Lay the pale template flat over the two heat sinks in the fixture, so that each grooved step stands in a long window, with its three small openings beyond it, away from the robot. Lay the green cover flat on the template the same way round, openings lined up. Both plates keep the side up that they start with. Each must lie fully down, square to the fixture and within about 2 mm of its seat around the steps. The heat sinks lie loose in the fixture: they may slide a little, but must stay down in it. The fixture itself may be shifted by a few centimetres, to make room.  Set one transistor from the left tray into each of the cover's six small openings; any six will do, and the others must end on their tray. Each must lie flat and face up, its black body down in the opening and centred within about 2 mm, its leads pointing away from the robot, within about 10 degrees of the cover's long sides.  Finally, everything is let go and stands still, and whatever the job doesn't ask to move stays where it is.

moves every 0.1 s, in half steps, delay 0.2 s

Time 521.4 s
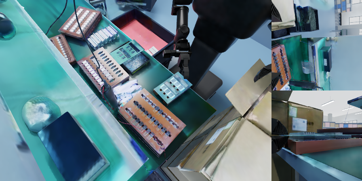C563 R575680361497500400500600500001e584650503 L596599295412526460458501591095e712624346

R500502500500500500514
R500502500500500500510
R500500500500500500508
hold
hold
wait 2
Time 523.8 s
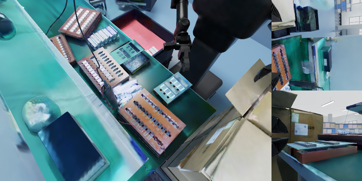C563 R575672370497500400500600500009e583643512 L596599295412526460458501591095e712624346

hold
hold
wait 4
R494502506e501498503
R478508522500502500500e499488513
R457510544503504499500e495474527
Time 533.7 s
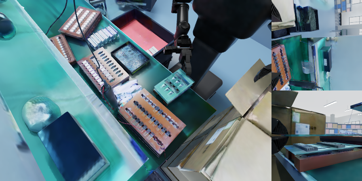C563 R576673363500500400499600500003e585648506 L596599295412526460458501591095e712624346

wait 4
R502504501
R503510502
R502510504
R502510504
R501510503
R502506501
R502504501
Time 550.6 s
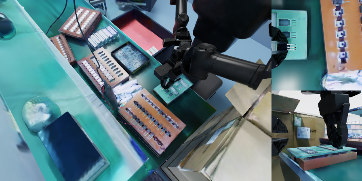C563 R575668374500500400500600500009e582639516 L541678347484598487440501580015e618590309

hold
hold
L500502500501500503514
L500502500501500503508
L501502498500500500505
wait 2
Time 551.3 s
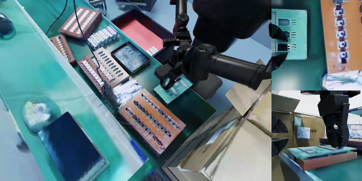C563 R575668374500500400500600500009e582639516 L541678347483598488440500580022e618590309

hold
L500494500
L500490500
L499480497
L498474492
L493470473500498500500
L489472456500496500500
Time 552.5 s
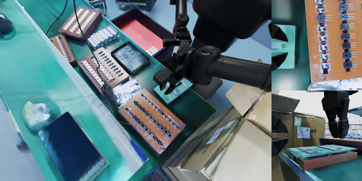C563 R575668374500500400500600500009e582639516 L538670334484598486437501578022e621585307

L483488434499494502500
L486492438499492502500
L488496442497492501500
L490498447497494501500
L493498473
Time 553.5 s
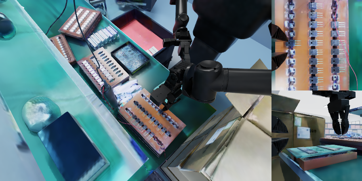C563 R575668374500500400500600500009e582639516 L533668313485597483432502573022e621584307

L496506491
L496508491
L498506492
L499508495
L499512497
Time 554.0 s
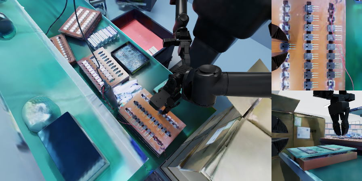C563 R575668374500500400500600500009e582639516 L533669310485597483431502573022e621586307

L500510500
L500504500
Le503512499
Le503512499
hold
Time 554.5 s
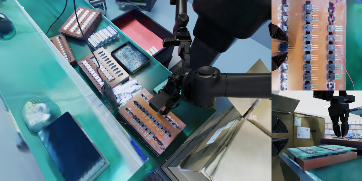C563 R575668374500500400500600500009e582639516 L533670309485597483432502573022e621587307

hold
hold
hold
hold
hold
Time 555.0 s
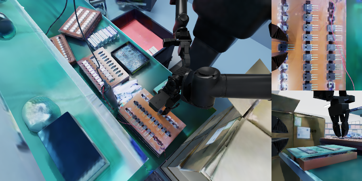C563 R575668374500500400500600500009e582639516 L533670309485597483431502573022e621588307

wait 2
L500504500
L500508500
L500510500
L499508502
L499508502
L498506503
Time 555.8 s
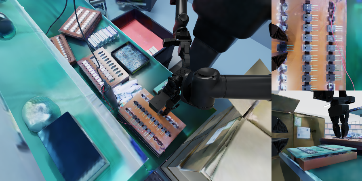C563 R575668374500500400500600500009e582639516 L533671309485597483431502573022e621588307

L500504504500502500487
L498502503500502500487
L500502504500502500490
L501502503500500500494
L501502503500500500494
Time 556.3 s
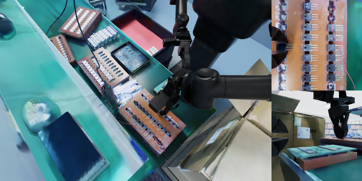C563 R575668374500500400500600500009e582639516 L533672309485597483431502573015e621589307

L502502501500500500494
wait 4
L500500500
L500498500
L500494500
L500490500
L501482503
L501476505
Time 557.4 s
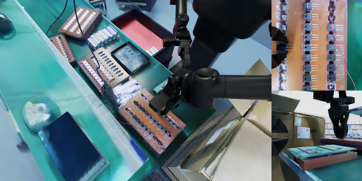C563 R575668374500500400500600500009e582639516 L533672309485597483431502573015e621588307

L501476517
L505480524499502502490
L512488547501506503490
L520490561501506503490
L516494551
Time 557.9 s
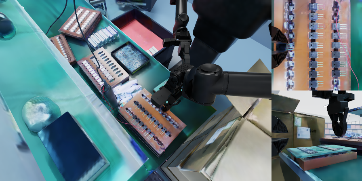C563 R575668374500500400500600500009e582639516 L535669315485598484433502574015e623588306

L516500551502506501490
L519504558502506501490
L517504557502508501490
L516506551502506501490
L516506544500504500490
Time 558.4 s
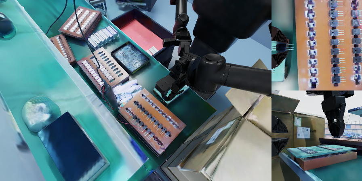C563 R575668374500500400500600500009e582639516 L541670330484598486437501578015e626588305

L514508543500506500490
L505504524e496488502
L503504518e495486501
L501502514
L502506520501502503490
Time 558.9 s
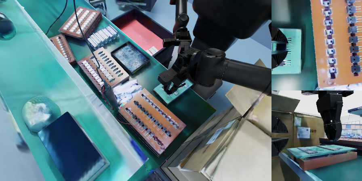C563 R575668374500500400500600500009e582639516 L544672337484598487439501579015e626589305

L501504514
L499506509
L497506505
L497508505e492494502
L496506507e492490502
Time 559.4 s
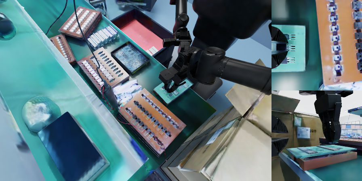C563 R575668374500500400500600500009e582639516 L546675340483598487440500580015e625589305

L496504502
L495506501
L495502501
L495500501
L493496500
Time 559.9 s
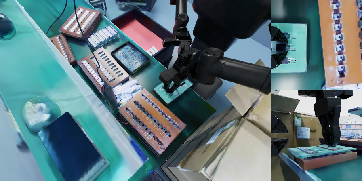C563 R575668374500500400500600500009e582639516 L546677341483598488440500580015e624589306

L493496500
L494496499
L494496499
L494496499
L496496500
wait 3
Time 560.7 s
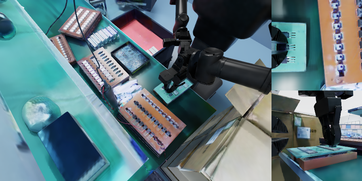C563 R575668374500500400500600500009e582639516 L545677341483598487440500580015e624589306

L500502500
L500504500
L500506500
L502506501
L502506501
L502508501
L502506501
L503504499
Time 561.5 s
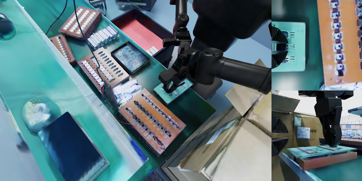C563 R575668374500500400500600500009e582639516 L545677341482598487440499580015e624589306

L503504499
L503504499
L503504499
L503504499
L503504499
L503504499
L502504501
L502504501
L503502499
L503502499
L503504499
L503502499
L503498499
L503496499
L503494499
L503494499
L503494499
L501494498
L500494500
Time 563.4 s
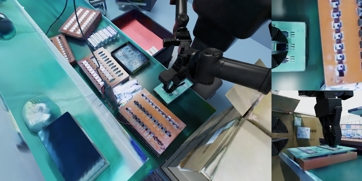C563 R575668374500500400500600500009e582639516 L545677341483598487440500580015e624589306

L500496500
L500498500
L498500499
L498502499
L498504499
L500504500e495492501
Le495492501
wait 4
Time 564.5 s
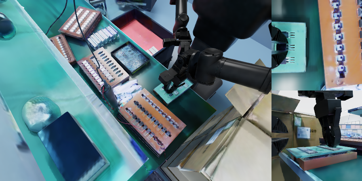C563 R575668374500500400500600500009e582639516 L545678341483598487440500580015e624588306

L497498501
L497498501500502500514
L500498500500502500508
L498500499500500500505
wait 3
L500496500
L502490501
L498480496
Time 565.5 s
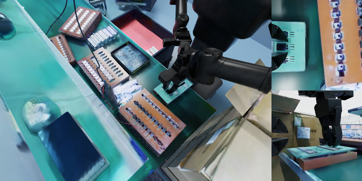C563 R575668374500500400500600500009e582639516 L545678341483598488440500580022e623588306

L497474493
L483470478
L473470468498498499500
L458470454497494501500
L452472448497494501500
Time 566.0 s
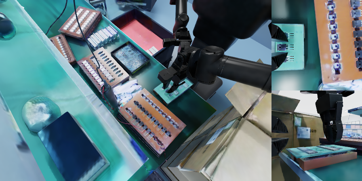C563 R575668374500500400500600500009e582639516 L543672339484598488440500580022e623585306

L459480455499494502500
L458484457499494502500
L454490452497494501500
L458490454497494501500
L458494454500494500500
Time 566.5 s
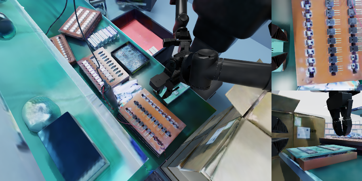C563 R575668374500500400500600500009e582639516 L532668327484598485436501577022e618584309

L453496449500494500500e468520518
L459498455497494501500e472524516
L466502463
L467502466500496500500
L469500465
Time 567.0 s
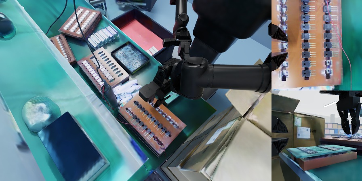C563 R575668374500500400500600500009e582639516 L522667317484597484434502575022e610586313

L477502472
L483504478498498499500
L488504481e486520512
L493504489e491522507
L494506494
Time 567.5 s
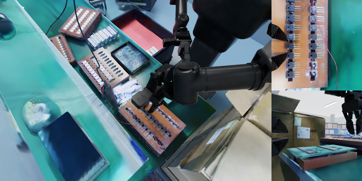C563 R575668374500500400500600500009e582639516 L516667310485597483432502574022e604587317

L493508496
L492508493
L496508495
L499510495
L499512497
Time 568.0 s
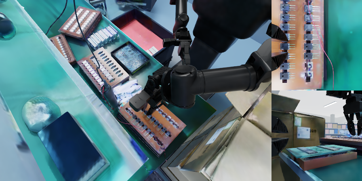C563 R575668374500500400500600500009e582639516 L514669309485597483432502573022e602590319

L501510498
L502504501e503512499
hold
hold
L502502497
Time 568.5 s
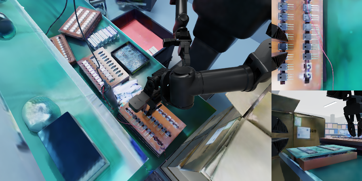C563 R575668374500500400500600500009e582639516 L514670309484597483432502573022e602591320

L503502495
L502500497
hold
hold
hold
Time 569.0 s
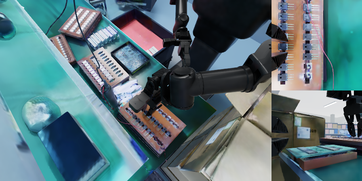C563 R575668374500500400500600500009e582639516 L514670308485597483432502573022e602592319

L502504501
L503508499
L502510501
L501508503
L500506504
L499506502
L499504502500500500487
L499502502500500500487
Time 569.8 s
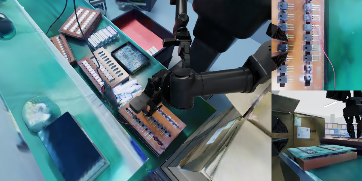C563 R575668374500500400500600500009e582639516 L515672308485597483432502573022e602592319

L499502502500500500490
L500502500500500500494
L500502500500500500494
L500502500500500500494
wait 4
L500500500
L500496500
L500494500
L500490500
L502482504
L504476505
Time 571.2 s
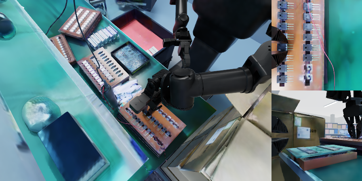C563 R575668374500500400500600500009e582639516 L515672308485597483432502573015e603592319

L513476513
L521480519
L538486534502504501490
L550490546502506501490
L542492539502506501490
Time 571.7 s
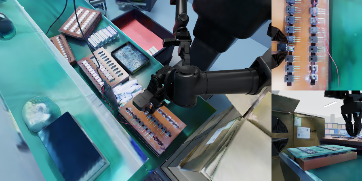C563 R575668374500500400500600500009e582639516 L520669312485597483432502573015e609591315

L542494543502506501490
L550494546502506501490
L546496544502508501490
L547498542502506501490
L552502545502506501490e541488482
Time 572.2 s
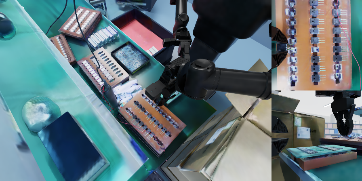C563 R575668374500500400500600500009e582639516 L532669322484598485435502576015e620591308

L550504541503506499490e534484485
L544504535502506501490
L539506532
L536508533502504501490
L521504519
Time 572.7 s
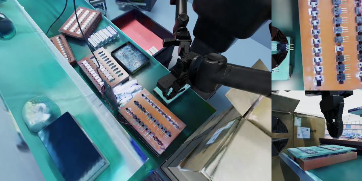C563 R575668374500500400500600500009e582639516 L543671331483598486438500578015e628591305

L514504511e504486498
L514508511500502500490e504484498
L516506512
L511502509
L506504506
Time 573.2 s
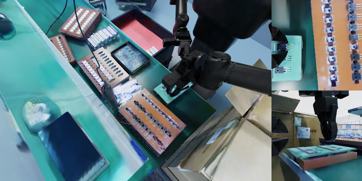C563 R575668374500500400500600500009e582639516 L548673334483598487440500580015e630590304

L506508506
L506508506
L504504505e497488501
L501506503e495486501
L499504502
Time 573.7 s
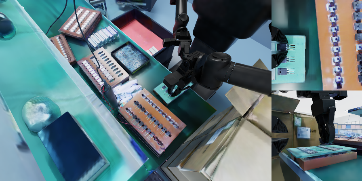C563 R575668374500500400500600500009e582639516 L550676336483598487439500579015e631591304

L498502503
L498498503
L498498503
L498496503
L498496503
L498496503
L498496503
L499496502
hold
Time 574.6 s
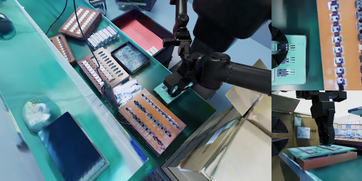C563 R575668374500500400500600500009e582639516 L550677336483598487440500580015e630590304

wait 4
L502500501
L502502501
L502504501
L501506498
L503508499
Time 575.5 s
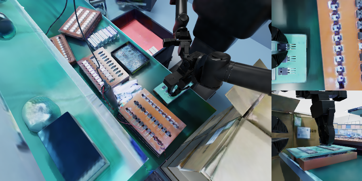C563 R575668374500500400500600500009e582639516 L550677336483598487440500580015e630590304

L502508501
L502506501
L500504500e495492501
L500504500e495492501
hold
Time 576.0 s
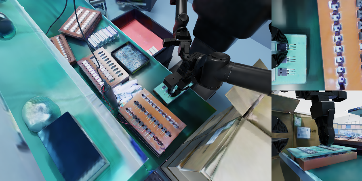C563 R575668374500500400500600500009e582639516 L550678336483598487439500580015e630590304

hold
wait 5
L500500500500500500514
L500500500500500500508
L500500500500500500505
hold
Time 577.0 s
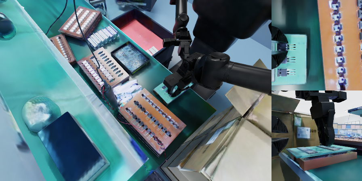C563 R575668374500500400500600500009e582639516 L550678336483598487440500580021e630589304

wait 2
L500496500
L500490500
L497482498
L496474495
L483470481
L473468468
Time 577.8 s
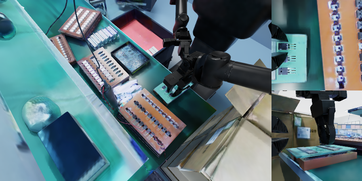C563 R575668374500500400500600500009e582639516 L550675336483598488440500580022e629587304

L459470455497496501500
L451472450497494501500
L460478458499494502500
L458484457499494502500
L454490452498494499500
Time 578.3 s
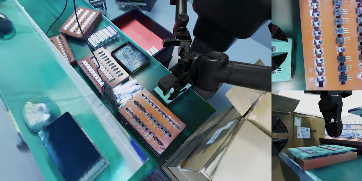C563 R575668374500500400500600500009e582639516 L541669327483598486438500578022e625584306

L457490456
L458494454499494502500
L452498451499494502500
L458500457
L465500461498496499500
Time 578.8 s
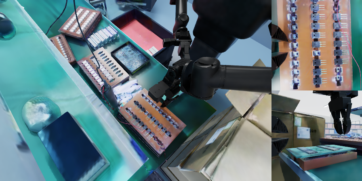C563 R575668374500500400500600500009e582639516 L530667316484597485434501575022e618584309

L470502464e469520517
L473502468498496499500e472522516
L478506475
L482504480
L487504483500498500500
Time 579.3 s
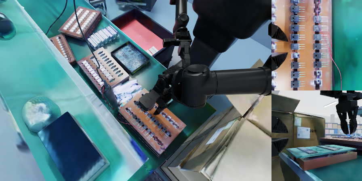C563 R575668374500500400500600500009e582639516 L522667307484597483433502574022e611586313

L493504489
L495508492
L495510492
L495510492e491518507
L499508495e495518504
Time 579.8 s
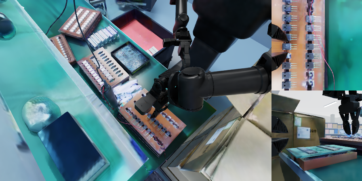C563 R575668374500500400500600500009e582639516 L519668305484597483432502573022e607587315

L498510499
L499512497
L500510500
L502506501
hold
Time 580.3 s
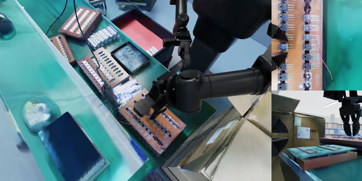C563 R575668374500500400500600500009e582639516 L518670304484597483432502573022e606589316

hold
L502506501
L502510501
L501510503
L501510503
L502508501
L502508501
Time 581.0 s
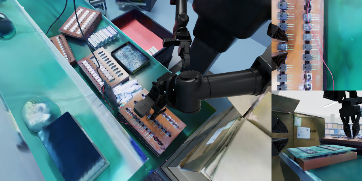C563 R575668374500500400500600500009e582639516 L518671304484597483432502573022e606590316

L502504501501498498487
L502504501501498498487
L501502498500500500490
L501502498500500500494
L503502499500500500494
